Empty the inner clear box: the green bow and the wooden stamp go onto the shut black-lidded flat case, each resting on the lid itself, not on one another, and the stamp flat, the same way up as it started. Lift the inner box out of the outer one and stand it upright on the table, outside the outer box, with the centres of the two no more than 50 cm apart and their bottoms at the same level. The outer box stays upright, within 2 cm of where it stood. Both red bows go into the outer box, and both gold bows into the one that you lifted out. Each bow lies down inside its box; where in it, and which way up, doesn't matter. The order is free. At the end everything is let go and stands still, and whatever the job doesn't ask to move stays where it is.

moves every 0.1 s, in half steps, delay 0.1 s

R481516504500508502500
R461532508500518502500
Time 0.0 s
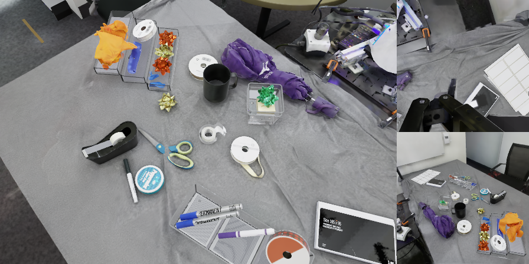C563 R641575317529596497535487407088e678517424

R440548511502528504500
R426558516501534506500
R420560517501536508500
R419562519501538510500
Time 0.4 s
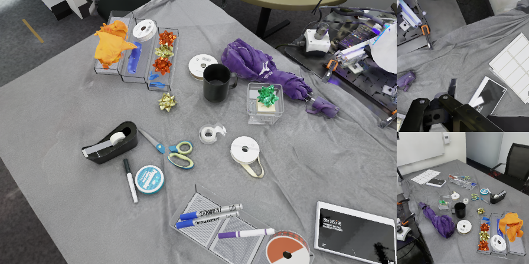C563 R631583318527596494523488403088e678517423

R421560519503538510494
R421560519503538508494
R421560519503538508494
R419560519503538508500
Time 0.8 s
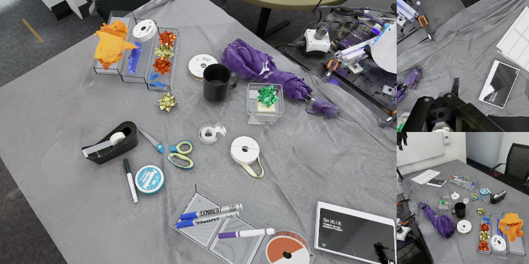C563 R620592321523597490506489401081e679517422

R419560519503538508500
R421560519505538509500
R421562521505538509500
R421562523505540507500
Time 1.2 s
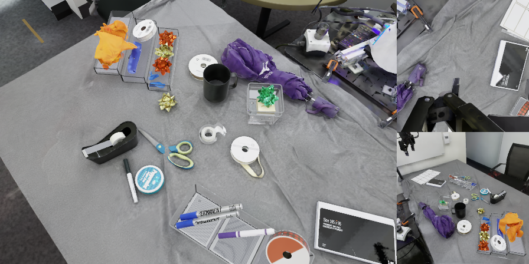C563 R609601323518598488488490401081e677516419

R422562527505540507495
R422562529505540507495
R424560532507538507495
R426560534507538507500
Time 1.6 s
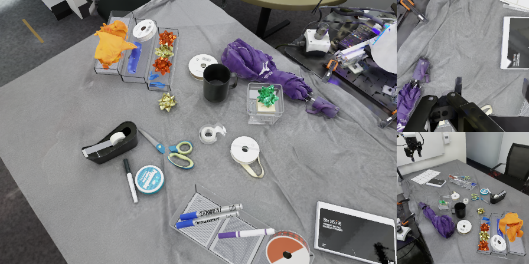C563 R598610327513598487470492405076e675515415

R428560536507538507500
R429560538507538507500
R431562543507538507500
R431560545508538505500
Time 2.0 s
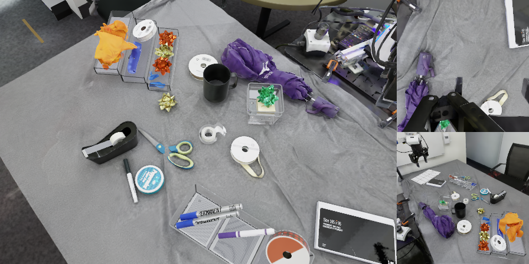C563 R588619333509599488453494412075e671514412

R432560547508538505495
R432560549508538505495
R436560551508538505495
R438560553508538505500
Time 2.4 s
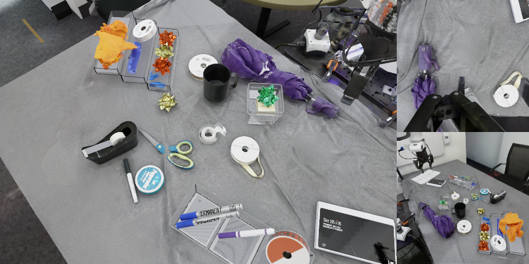C563 R579628340505599490438495422070e666514409

R439558558508538505500
R439558560508538503500
R441556562508538503500
R441556562508538503500
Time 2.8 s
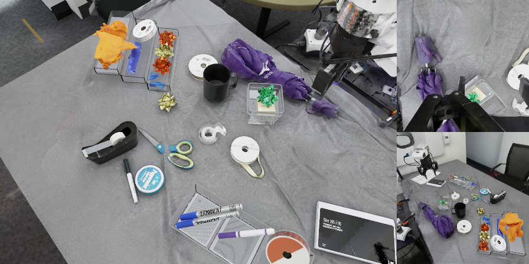C563 R570637348503600492425497434069e659514406

R441558562508538503495
R443558562506536503495
R443558562506536501495
R443558560506536501500
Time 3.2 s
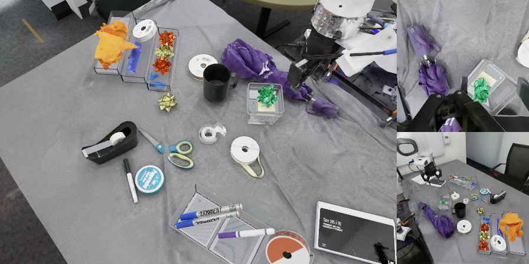C563 R563645357501600495414498449064e652514404

R457540543506526501500
R458536535506524501500
R458528530506522503500
R456526529504522502500
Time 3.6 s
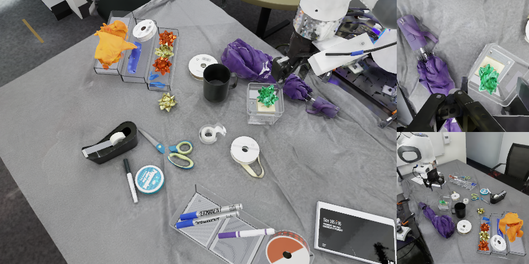C563 R558652364501600498408500460063e645515403

R461522524504518502500
R463520522502516500500
R466516518504514500500
R468512517502512502500
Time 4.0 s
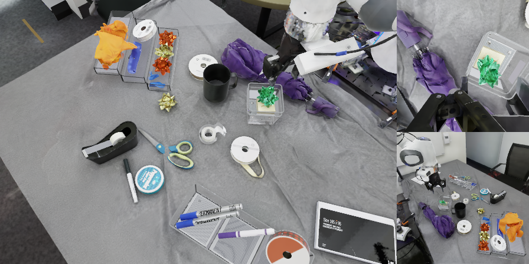C563 R555655368501600499406501467063e640516403

R470512515502512502500
R472510513502510502500
R474510515504510502500
R472510515504510502500
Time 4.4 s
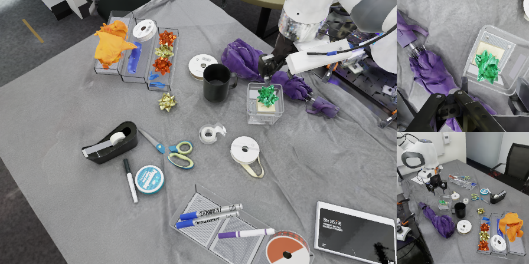C563 R553657370501600499404501471063e638517403

R475508511502508502500
R477504507502506502500
R481502504
R484498502
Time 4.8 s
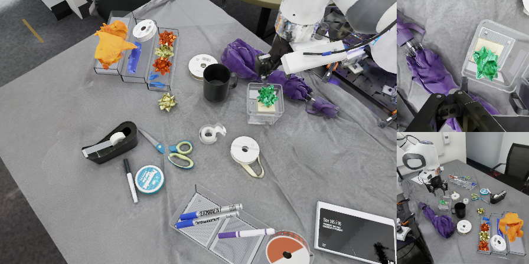C563 R552658371501600500404501473063e636517403

R484498502
R484498502
R486498502
R490500503
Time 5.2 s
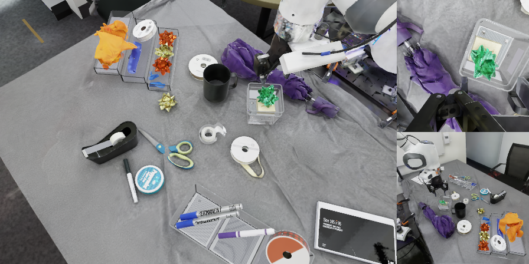C563 R551658371500600500403500474063e636517403

R496500502
hold
hold
hold
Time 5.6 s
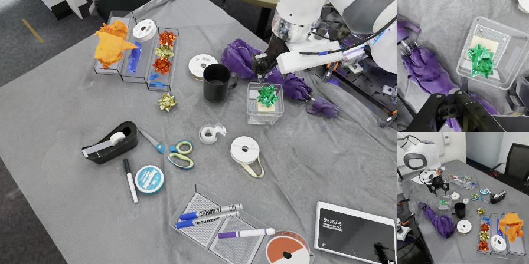C563 R550658371500600501403500475063e634518403

hold
R498524496
R497550494
R497574494
R499588494
R500570496
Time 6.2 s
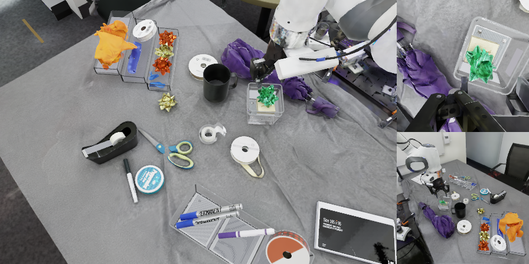C563 R549665371499600501403499475063e630519402

R500542496
R496516496
R496500496
R496496496
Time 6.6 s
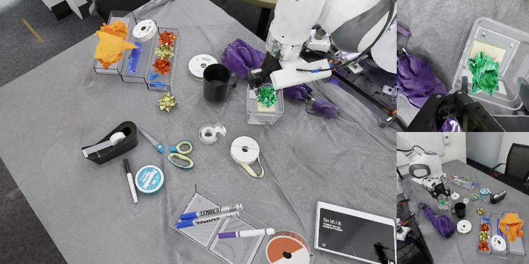C563 R549671371500600500403500475063e624522401

R500496498
hold
hold
hold
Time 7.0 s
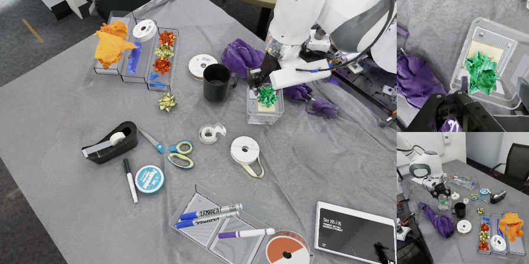C563 R549671371500600500403500475063e624522401

R500512498
R498528500
R498526500
R498536500
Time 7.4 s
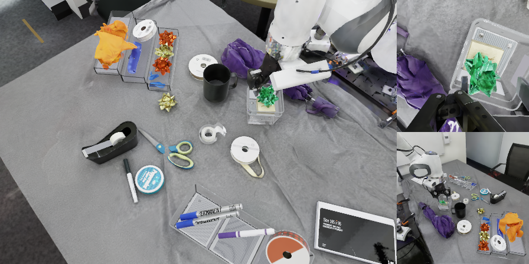C563 R549672371500600501403500475063e623522400

R498538498
R496538498
R496530498
R496526498
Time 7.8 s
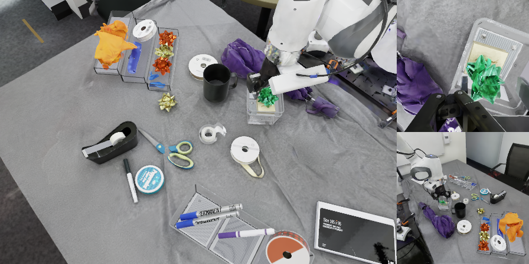C563 R549676371500600501403500475063e620524400

R496524498
R498524498
R498526498
R500528500
